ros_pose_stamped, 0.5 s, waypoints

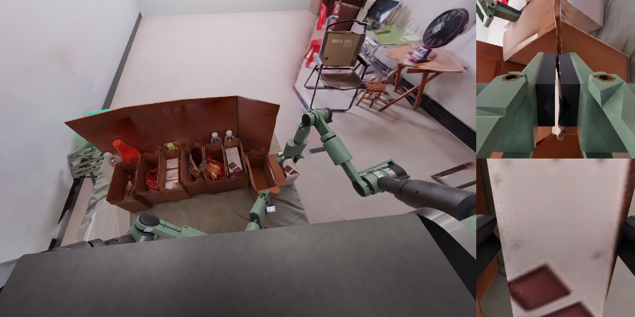R 559 -327 133, -1 0 -100, 11 -99 0, 73. L 378 -173 167, 74 -47 -47, -59 -14 -79, 2. Base. Head -6 57. Camera 109 -4 926, 54 -5 -84, -10 -100 -1
right_pose: {position: {x: 0.5594, y: -0.3266, z: 0.1327}, orientation: {x: -0.999, y: -0.054, z: 0.003, w: 0.002}}
right_gripper: {position: 0.0733}
left_pose: {position: {x: 0.3775, y: -0.1730, z: 0.1672}, orientation: {x: -0.572, y: 0.640, z: -0.494, w: 0.141}}
left_gripper: {position: 0.0024}
base: {forward: 0.0000, left: 0.0000, turn_left: 0.000}
head: {pan: -0.100, tilt: 1.000}

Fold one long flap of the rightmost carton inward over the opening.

right_pose: {position: {x: 0.5496, y: -0.3183, z: 0.1634}, orientation: {x: -0.998, y: -0.054, z: 0.000, w: 0.023}}
right_gripper: {position: 0.0754}
left_pose: {position: {x: 0.3754, y: -0.1739, z: 0.1676}, orientation: {x: -0.572, y: 0.640, z: -0.493, w: 0.140}}
left_gripper: {position: 0.0000}
head: {pan: -0.099, tilt: 0.999}
